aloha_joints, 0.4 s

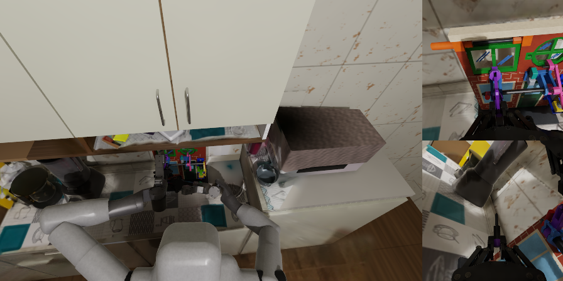R joints 49 16 -69 -64 12 -28 20, 486 172 192, 20 98 -3, 75 -13 65, 9. L joints -116 53 117 -128 -127 -5 71, 502 175 309, 88 7 -48, 7 -100 -2, 9. Camera -78 -32 1231, 63 -2 -77, -1 -100 2
[-2.027, 0.921, 2.042, -2.233, -2.213, -0.081, 1.231, 0.13, 0.857, 0.274, -1.212, -1.123, 0.207, -0.491, 0.341, 0.13]

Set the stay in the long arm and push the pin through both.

[-2.038, 0.898, 2.151, -2.273, -2.089, -0.214, 1.241, 0.00, 0.857, 0.274, -1.212, -1.123, 0.207, -0.491, 0.341, 0.00]
